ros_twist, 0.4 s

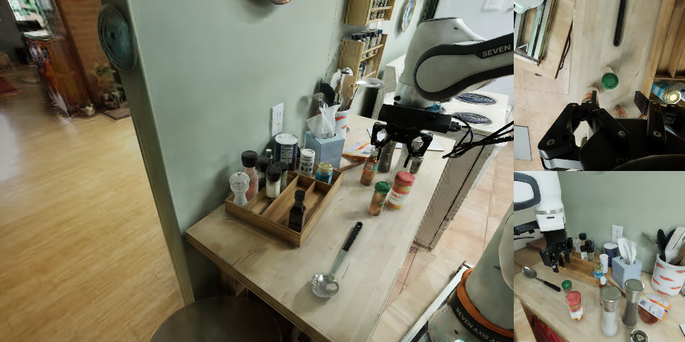R 327 -146 200, 0 0 -100, 92 40 0, 66. Camera 40 527 592, 67 -48 -56, -58 -81 0

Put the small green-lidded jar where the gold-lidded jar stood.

finished: true
